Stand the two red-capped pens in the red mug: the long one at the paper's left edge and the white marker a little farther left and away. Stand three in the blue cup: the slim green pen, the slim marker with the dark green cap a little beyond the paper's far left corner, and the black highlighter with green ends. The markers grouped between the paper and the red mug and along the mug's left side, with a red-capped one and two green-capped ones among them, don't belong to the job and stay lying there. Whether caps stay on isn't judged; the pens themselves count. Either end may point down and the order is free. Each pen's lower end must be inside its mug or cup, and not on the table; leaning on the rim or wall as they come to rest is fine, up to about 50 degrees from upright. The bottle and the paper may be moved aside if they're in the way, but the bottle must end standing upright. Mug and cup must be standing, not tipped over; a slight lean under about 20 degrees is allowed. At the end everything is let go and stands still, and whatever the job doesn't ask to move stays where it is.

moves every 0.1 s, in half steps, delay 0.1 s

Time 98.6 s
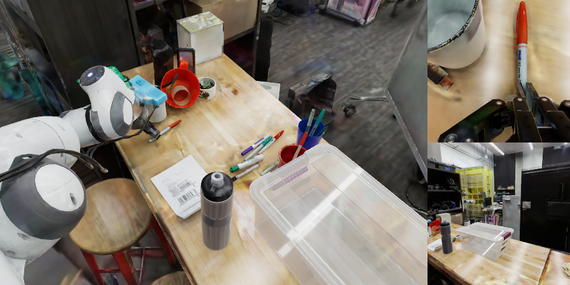C547 R453689438530590531570501429008e433596304

R494394477
R498414472
R504438470495502498492
R510458469494502496492
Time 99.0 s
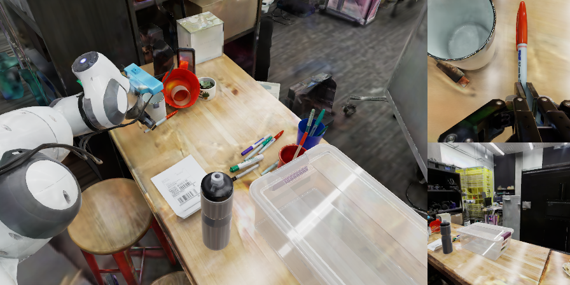C547 R451680439529590532570503429008e433592303

R513470470494502496492
R513472470494502496492
R513470470496502495492
R511472471496502495492
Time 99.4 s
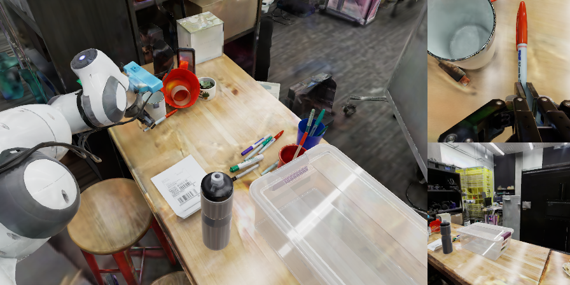C547 R451678439529591531570503428008e433591303

R512480473495502498492
R513494476
R513504485
R511510495
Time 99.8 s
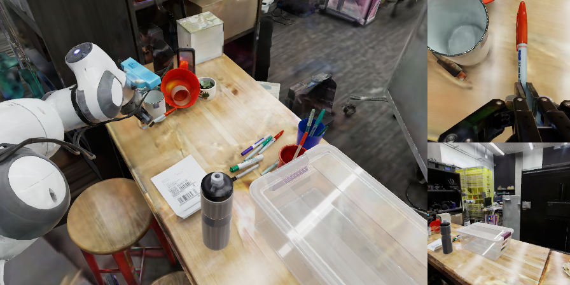C547 R451674436530591529569501428008e431587301

R505512502
R498508505
R495504509
R493504510
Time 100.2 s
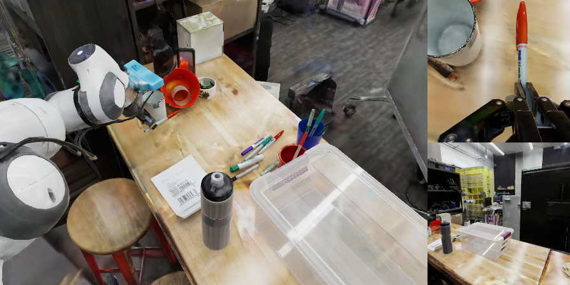C547 R453675434530591528569500427008e431586300

R495502509
R496502511
R499500512
R501500511
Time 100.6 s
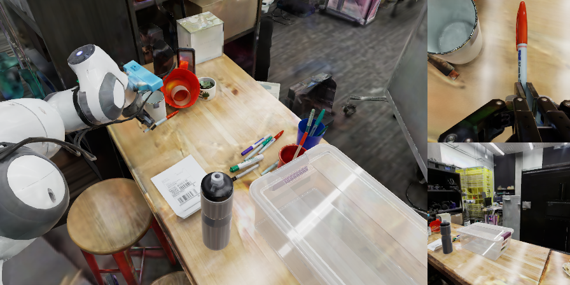C547 R452675434530591528569500427008e431586300

R501500511
R502502508
R503504507
R505504506
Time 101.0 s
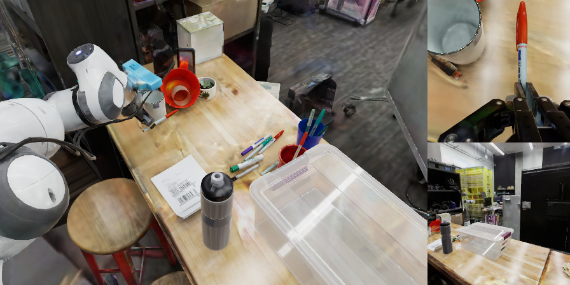C547 R452675435530591529569500428008e431586300

R504504505
R502504504
hold
hold
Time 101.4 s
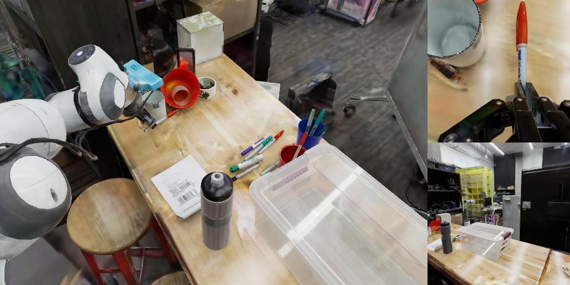C547 R453675435530591529569500428008e432587301

hold
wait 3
R511482495505516502492
R521464493509530505492
R533448489514546507492
